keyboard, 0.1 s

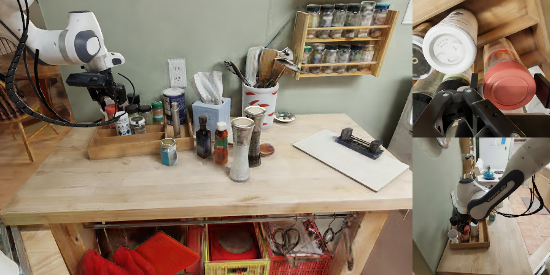R -365 398 892, 4 99 13, -96 0 28, 67. Camera 510, -1 51 86, 100 3 0

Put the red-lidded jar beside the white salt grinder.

> r1 x42
